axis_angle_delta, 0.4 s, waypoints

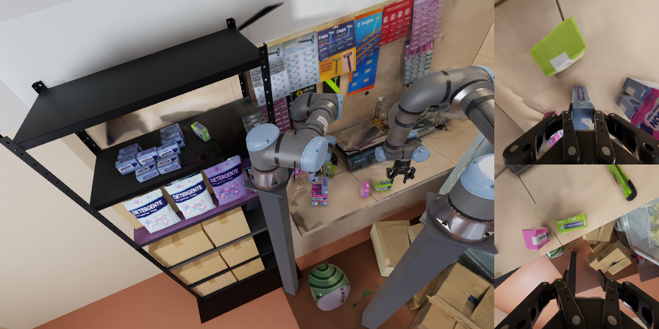R 521 -225 184, -25 -7 -97, 31 -95 -1, 64. L 549 252 78, -11 23 -97, -91 -42 0, 37. Camera -548 -9 1428, 56 41 -72, 42 -89 -19

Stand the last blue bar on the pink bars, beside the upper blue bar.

right position: 0.1 0.7 -0.2; rotation: -0.11 0.05 0.99 0.1; gripper: 6.4
left position: 0.0 0.0 0.8; rotation: -0.19 -0.07 0.98 0.8; gripper: 0.0
